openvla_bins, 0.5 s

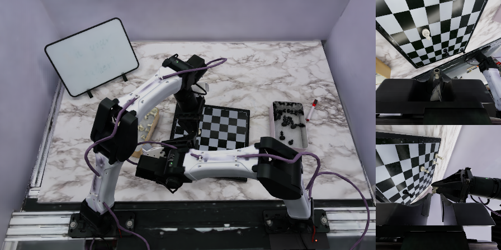R 15 44 913, 11 -52 85, -19 -85 -49, 29. L 22 21 942, 31 62 72, 91 2 -41, 17. Camera 953, 1 -48 -88

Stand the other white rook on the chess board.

128 128 128 128 128 128 81 128 128 129 128 128 128 0
